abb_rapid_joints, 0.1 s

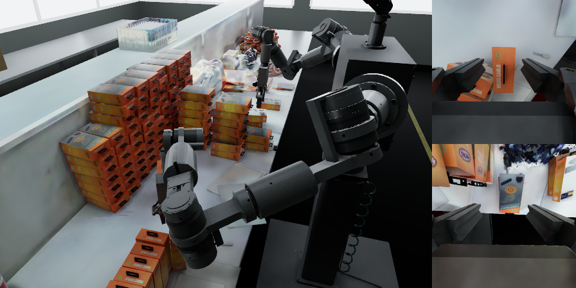R joints 124 -47 -81 -113 68 139 44, 333 -476 272, 2 1 -100, 0 -100 -1, 74. L joints 28 43 -19 -101 -73 73 -5, 476 342 182, 8 -16 -98, -89 -45 0, 63. Camera 123 1049 942, 24 -82 -51, -96 -28 0
T_ROB_R: MoveAbsJ [124.0,-46.5,-80.6,-113.1,68.1,139.0,43.7], vmax, fine, tool0;
T_ROB_R: g_MoveTo 74.2;
T_ROB_L: MoveAbsJ [28.3,42.7,-19.0,-101.0,-73.2,73.1,-5.5], vmax, fine, tool0;
T_ROB_L: g_MoveTo 62.8;

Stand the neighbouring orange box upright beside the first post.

T_ROB_L: MoveAbsJ [30.7,44.0,-17.8,-98.9,-71.3,70.2,-5.2], vmax, fine, tool0;
T_ROB_L: g_MoveTo 61.9;
